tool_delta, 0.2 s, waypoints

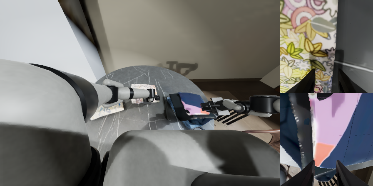R 459 459 291, -1 93 37, -5 -37 93, 29. L 59 599 465, -4 93 37, 7 37 -93, 29. Base. Camera 620, 0 72 69, 100 0 0

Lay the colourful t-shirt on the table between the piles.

R500501500499500501502 L500501499500499499501 B500500500
